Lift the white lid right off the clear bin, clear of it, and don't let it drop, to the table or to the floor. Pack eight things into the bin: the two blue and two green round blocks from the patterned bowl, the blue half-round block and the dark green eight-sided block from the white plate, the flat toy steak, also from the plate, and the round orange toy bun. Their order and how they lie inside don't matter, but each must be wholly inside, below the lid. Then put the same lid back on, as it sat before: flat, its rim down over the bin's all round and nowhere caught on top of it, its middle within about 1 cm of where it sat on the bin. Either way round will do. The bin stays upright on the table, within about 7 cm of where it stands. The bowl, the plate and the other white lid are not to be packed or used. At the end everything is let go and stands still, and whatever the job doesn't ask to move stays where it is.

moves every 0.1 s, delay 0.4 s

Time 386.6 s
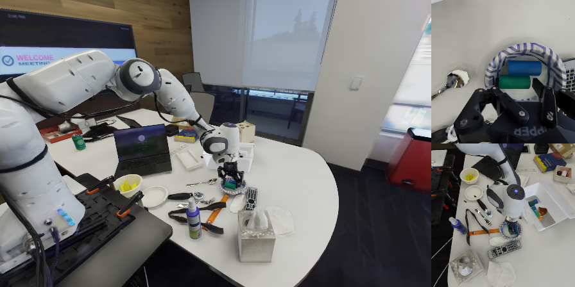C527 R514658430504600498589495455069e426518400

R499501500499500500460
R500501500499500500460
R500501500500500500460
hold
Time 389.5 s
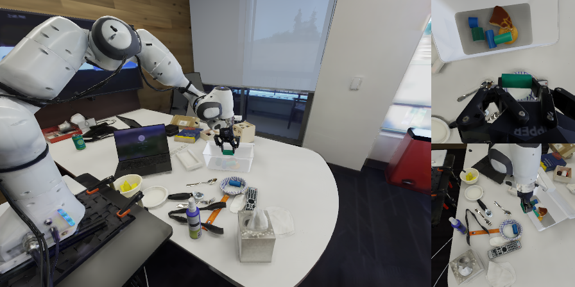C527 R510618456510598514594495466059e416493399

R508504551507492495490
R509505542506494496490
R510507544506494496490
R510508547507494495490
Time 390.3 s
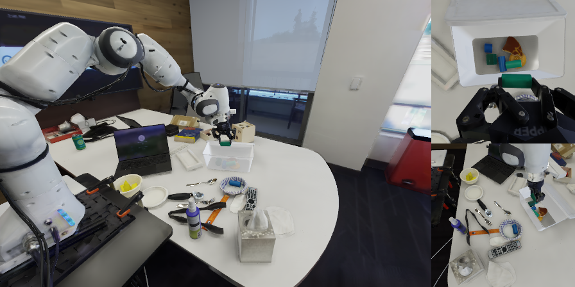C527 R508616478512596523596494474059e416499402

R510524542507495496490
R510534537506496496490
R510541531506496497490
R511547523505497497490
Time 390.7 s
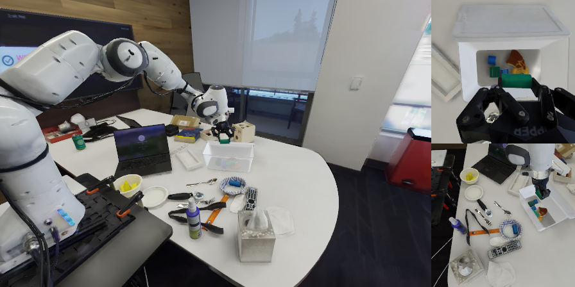C527 R507618488513595527597493478059e417506405

R512550518505498498490
R512549514505499498490
R512544512505499499490
R512534512505500499490
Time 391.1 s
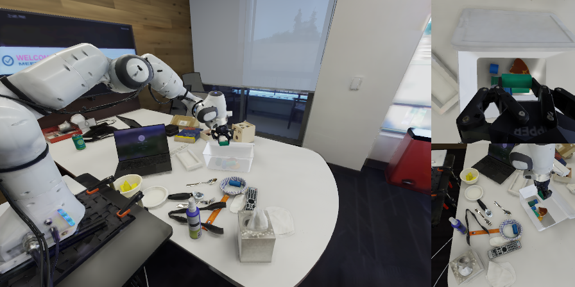C527 R507627495514595529598491481059e418515407

R511527512506500499490
R510522512506500499490
R509519511505500499490
R509517510505501499490
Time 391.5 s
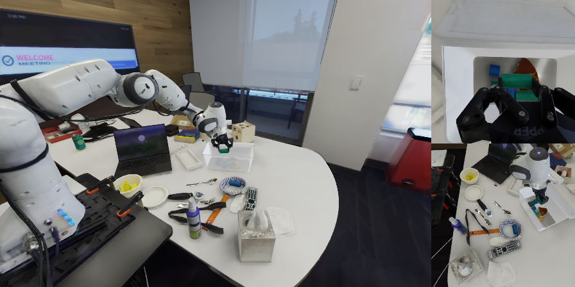C527 R507642496514595529598490483059e420529407

R508515509505501499490
R507513508504501500490
R506510508504501500490
R506509507504501500490
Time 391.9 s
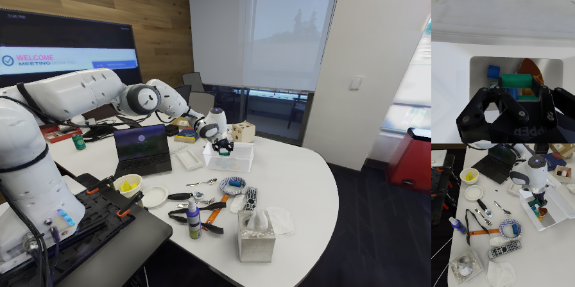C527 R508648496515594530598490483059e421537406

R505510506504501500490
R505509506503501500490
R505507505503501500490
R505505505503500500490
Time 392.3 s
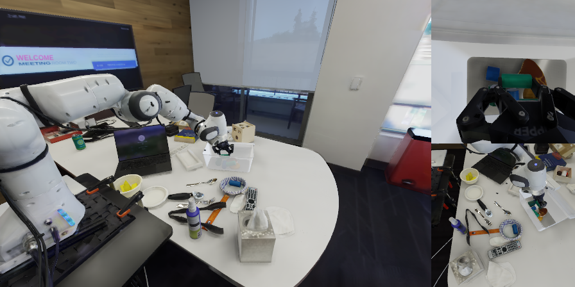C527 R509651497515594531598490483059e421541405

R505503504503500500515
R504502504503500501515
R504502504502500501515
R503502504502500501510
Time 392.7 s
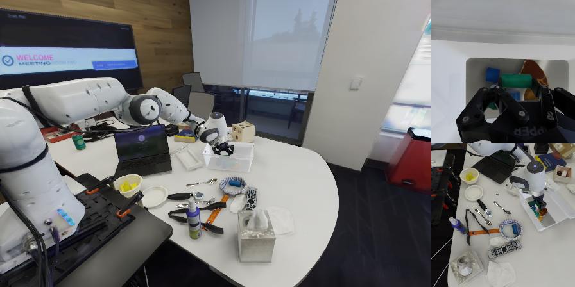C527 R509653498516594532598490483059e421544405

R502501503
R500500503
R499500502
R498499502
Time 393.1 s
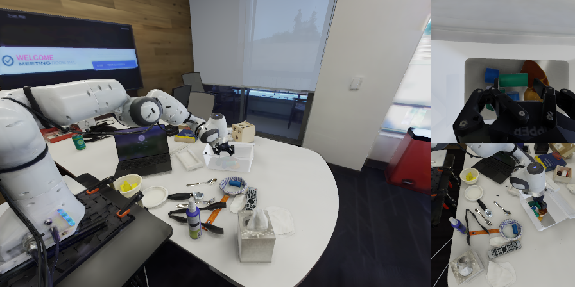C527 R510654498515593532598490482074e421546404

hold
hold
hold
hold
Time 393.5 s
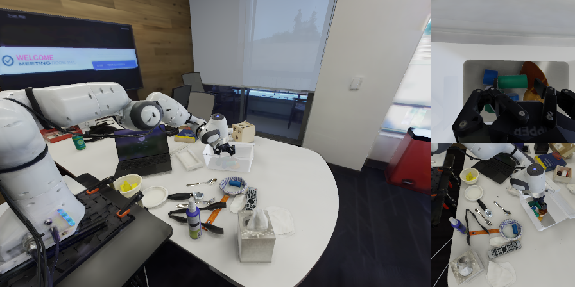C527 R510654499515593534598490482074e421548403

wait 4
R500487499
R500474499
R499456498
R498442498
R496435492
R494433485498499500500
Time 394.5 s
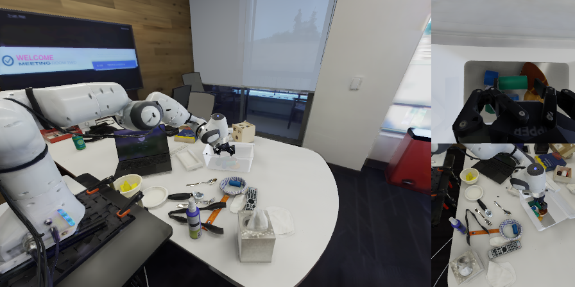C527 R510653499515593534598491482074e422546404

R495441464494501502500
R496449446492504503500
R496464435490505504500
R495476432490505504500
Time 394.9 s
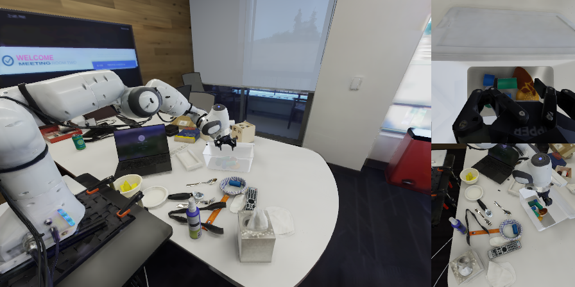C527 R512636500515592535598491480074e422532405

R494484434490505504500
R492490451492503503500
R493492453492503503500
R495493453492504503500
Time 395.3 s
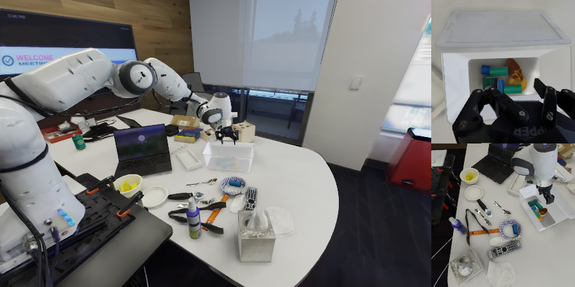C527 R515624488514595529597493475074e421515404

R498493448491505503500
R499492458493504502500
R499493457493504501500
R499494455493505502500
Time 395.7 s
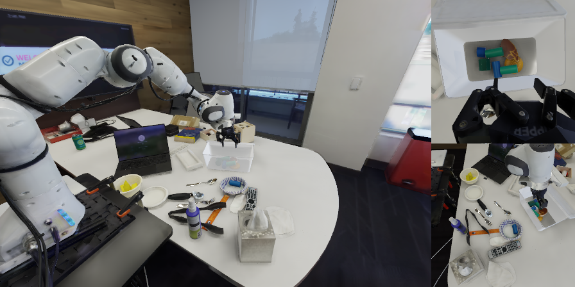C527 R515623475512597522596495472074e420507402

R500496449492506502500
R500495459493504502500
R500499459493504502500
R501503458492505502500
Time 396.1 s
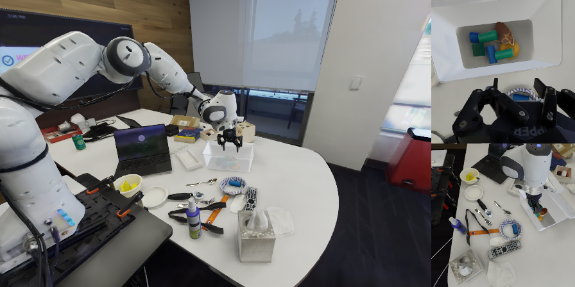C527 R516624463510598516594496467074e420503401

R502506455491505502500
R502504461492504502500
R503507468493503501500
R504509474494503501500
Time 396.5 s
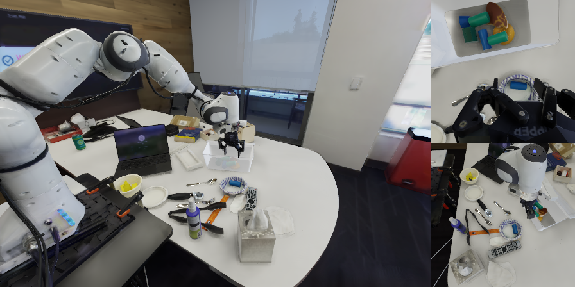C527 R516626451507599510592497462074e421501400

R504511477495502500500
R506512480495502500500
R506511482495501499500
R507509484496501499500
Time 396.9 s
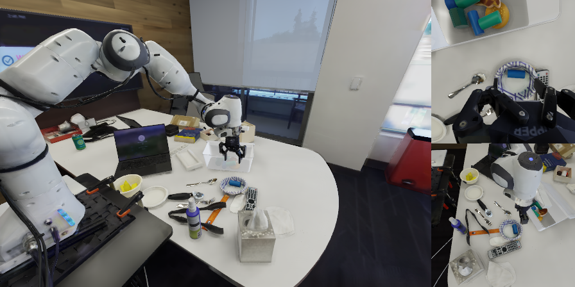C527 R516628442504600504591498458074e421502399

R507507486496501499500
R508505487496501499500
R508505488496500499500
R508505488496500499500
